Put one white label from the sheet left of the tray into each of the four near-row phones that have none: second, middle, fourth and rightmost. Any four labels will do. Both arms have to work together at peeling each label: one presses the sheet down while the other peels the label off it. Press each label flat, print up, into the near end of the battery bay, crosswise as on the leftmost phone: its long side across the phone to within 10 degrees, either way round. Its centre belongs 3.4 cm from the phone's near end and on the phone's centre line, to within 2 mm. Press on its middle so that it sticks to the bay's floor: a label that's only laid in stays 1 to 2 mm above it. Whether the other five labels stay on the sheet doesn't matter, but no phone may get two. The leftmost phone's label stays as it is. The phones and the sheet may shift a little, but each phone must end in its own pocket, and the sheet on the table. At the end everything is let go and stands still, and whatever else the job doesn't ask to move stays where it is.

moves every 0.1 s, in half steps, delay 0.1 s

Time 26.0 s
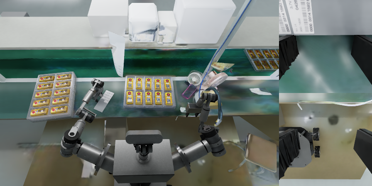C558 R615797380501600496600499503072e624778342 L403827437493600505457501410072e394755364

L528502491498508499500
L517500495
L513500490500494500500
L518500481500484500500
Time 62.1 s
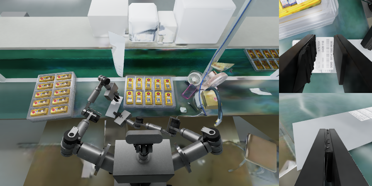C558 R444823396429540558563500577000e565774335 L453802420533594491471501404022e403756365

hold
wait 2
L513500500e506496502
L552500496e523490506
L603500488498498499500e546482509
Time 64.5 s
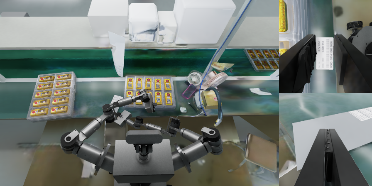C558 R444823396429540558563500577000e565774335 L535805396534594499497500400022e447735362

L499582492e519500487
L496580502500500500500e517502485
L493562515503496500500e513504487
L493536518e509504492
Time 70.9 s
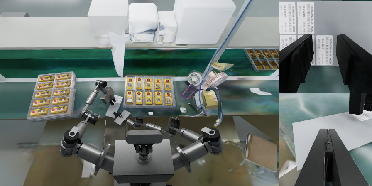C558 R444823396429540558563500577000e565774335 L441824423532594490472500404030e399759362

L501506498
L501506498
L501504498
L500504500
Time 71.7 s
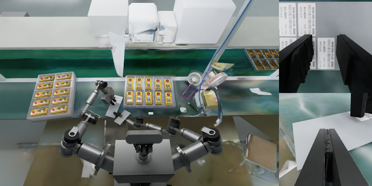C558 R444823396429540558563500577000e565774335 L442825424533594491472500404030e399759362

L500504500
L500506500
L501506498
L503506500
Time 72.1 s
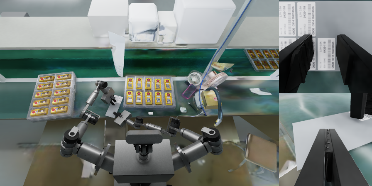C558 R444823396429540558563500577000e565774335 L442825424533594491472500404030e399759362

L500506500
hold
hold
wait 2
L500502500500502500487
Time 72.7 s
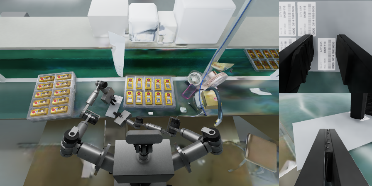C558 R444823396429540558563500577000e565774335 L442826424533594491472501404030e399759362

L500502500500502500487
L498502499500500500492
L500500500501500498495
L500502500500500500495
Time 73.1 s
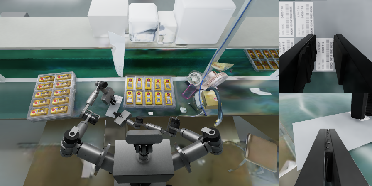C558 R444823396429540558563500577000e565774335 L442826423533594490471500404022e399759362

L500502500500500500495
L502500501500500500505
hold
hold
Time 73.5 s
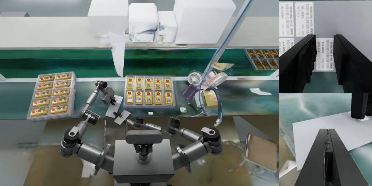C558 R444823396429540558563500577000e565774335 L442826423533594490471500404022e399759362

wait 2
L500490500500500500509
L500478500
L499474502
L500482503
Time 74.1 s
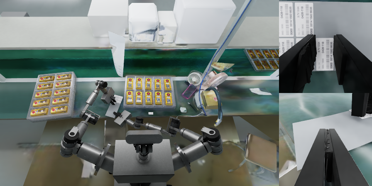C558 R444823396429540558563500577000e565774335 L442824423533594490471500404022e399759362

L502492501
hold
hold
hold
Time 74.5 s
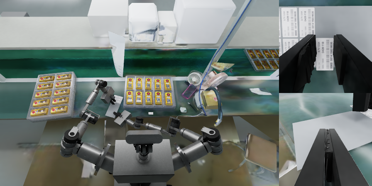C558 R444823396429540558563500577000e565774335 L442822423533594490471500404022e399758363

hold
L519472502500498500500e505494504
L556410504500494500500e519472521
L577366501502494501500e529456531
L561388498e525462526
L526452500e511484509
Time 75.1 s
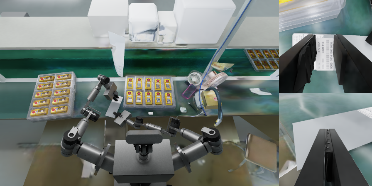C558 R444823396429540558563500577000e565774335 L453802423533594492475500403022e402753367

L504492501
hold
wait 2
L511502499500498500500e506500499
L541504494499494502500e518500500
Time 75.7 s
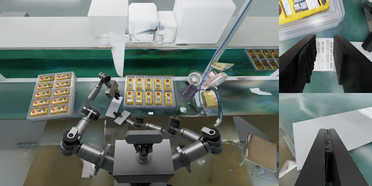C558 R444823396429540558563500577000e565774335 L455798423533594492475501403022e404751368

L580506488500492503500e537498499
L611510477500490503500e551498498
L636510466502488501500e563496495
L649510453502488501500e570494493
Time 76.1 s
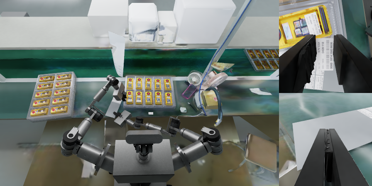C558 R444823396429540558563500577000e565774335 L474801420531595494483500401022e413751368

L654508440500488500500e574492488
L650506433501488498500e574492485
L633506428501490498500e565492483
L610506432500492497500e554492485
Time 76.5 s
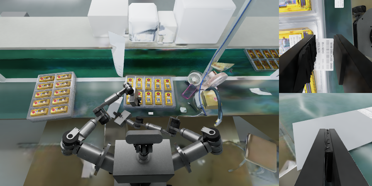C558 R444823396429540558563500577000e565774335 L506803407532595499494500400022e428749365

L584504444e543494486
L548502467500498500500e526496490
L516500487e508500496
hold
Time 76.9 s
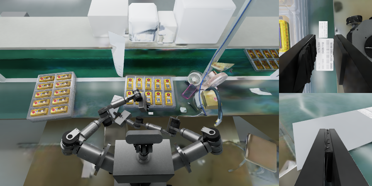C558 R444823396429540558563500577000e565774335 L522803397534594499497500400022e436748363

hold
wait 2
L504528498e497506497
L507588498e494514492
L498628499e490522490
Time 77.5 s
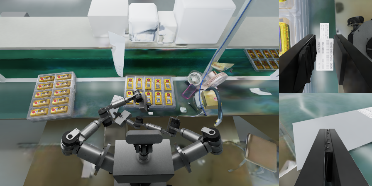C558 R444823396429540558563500577000e565774335 L523804397535594500497501400022e436748362

L489606501e492518491
L490546502e495508496
L496510499
hold
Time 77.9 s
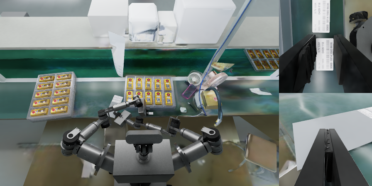C558 R444823396429540558563500577000e565774335 L521825397533594500497500400022e435751361

hold
hold
L500500500500500500514
L500500500500500500508
hold
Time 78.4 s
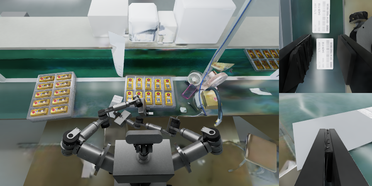C558 R444823396429540558563500577000e565774335 L521825397533594500497500400032e435751361

hold
hold
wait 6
L503454503e496484512
L503370503e488452534
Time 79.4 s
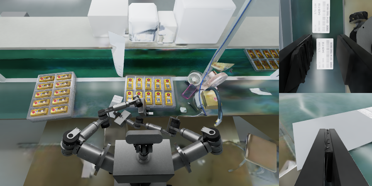C558 R444823396429540558563500577000e565774335 L521825397533594500497500400031e435751361

L500356503e487446535
L503426503e492474516
L502486501
hold
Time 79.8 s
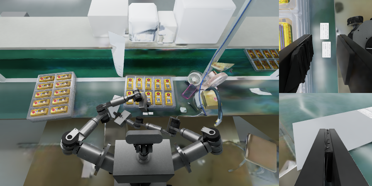C558 R444823396429540558563500577000e565774335 L522802397534594500497501400031e433743366

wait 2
L494498508e494502501
L472496531503502500500e483504505
L445494558506504499500e471506507
L417494580504506501500e463506511
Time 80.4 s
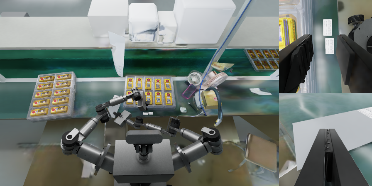C558 R444823396429540558563500577000e565774335 L518802401534594500495502400031e431743367

L392496588503508503500e457506512
L374498588503508503500e450508511
L363502579502508501500e446510510
L359506566500510500500e445508507
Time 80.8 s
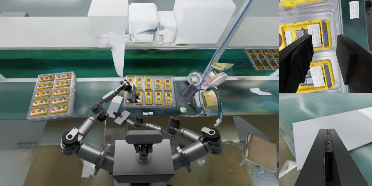C558 R444823396429540558563500577000e565774335 L494801420532595501488505401031e421745369

L363510551497512500500e449508505
L373512536496510499500e455506505
L396510521497508497500e460506501
L422510511497506497500e469506500
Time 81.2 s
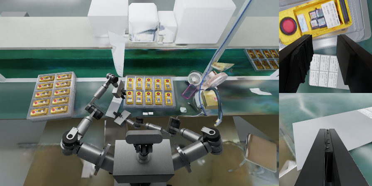C558 R444823396429540558563500577000e565774335 L465803430532595497479504402031e411746370

L455506505e483502502
L485502503e494500501
hold
hold
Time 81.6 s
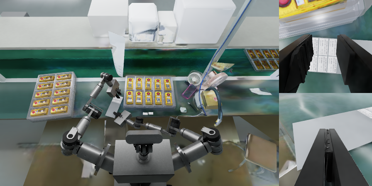C558 R444823396429540558563500577000e565774335 L456805431533594495478503403031e407747370

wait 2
L486522501500504500500e497504497
L453572501498508499500e489518491
L429608492496508499500e484528485
L442592486494506501500e487522487
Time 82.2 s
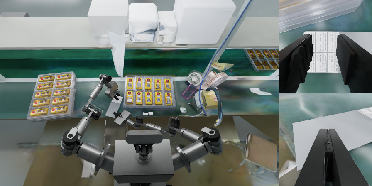C558 R444823396429540558563500577000e565774335 L452811432533594494473503404031e406749369

L476538491e497508495
L495506496
hold
hold
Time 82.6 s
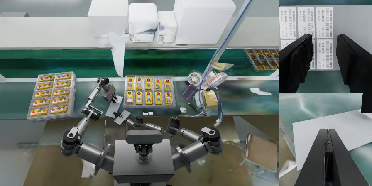C558 R444823396429540558563500577000e565774335 L444824429533594490471500404031e405752368

hold
L499502502
L499506502
L497506500
L496506502
L496504502
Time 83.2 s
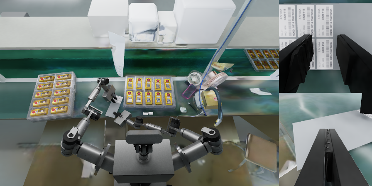C558 R444823396429540558563500577000e565774335 L444824430533594490471500404031e405752368

L499504502
L500504500
L500504500
L500506500
